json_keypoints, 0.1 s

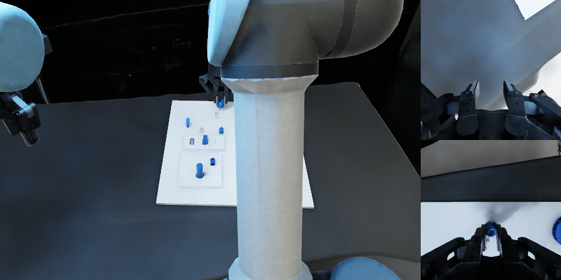R 656 -162 52, 1 0 -100, -19 -98 0, 14. L 328 247 311, 0 2 -100, -69 -72 -2, 36. Camera -124 0 723, 67 -11 -73, -16 -99 0
{"right": {"points": [655.0, -162.1, 172.3, 659.2, -144.9, 52.3, 652.6, -178.7, 52.2]}, "left": {"points": [327.7, 244.0, 430.5, 308.8, 226.5, 310.0, 347.5, 266.8, 311.0]}}

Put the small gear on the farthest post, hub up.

{"right": {"points": [655.2, -162.1, 167.3, 657.9, -152.0, 47.3, 654.1, -171.6, 47.2]}, "left": {"points": [327.7, 244.0, 430.4, 308.9, 226.5, 310.0, 347.4, 266.8, 311.0]}}
